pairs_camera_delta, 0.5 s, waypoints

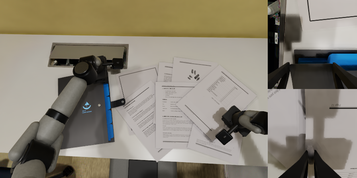R 392 145 738, 4 32 95, -66 -71 27, 8. L -138 -63 818, 14 28 95, 14 94 -30, 65. Camera 801, -5 -30 -95

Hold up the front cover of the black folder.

R: position x=+14 y=+10 z=-14 rotation rx=-0.1 ry=-8.6 rz=-26.1 grip=-8 | L: position x=-45 y=-23 z=-88 rotation rx=+3.0 ry=+22.5 rz=-7.5 grip=-10
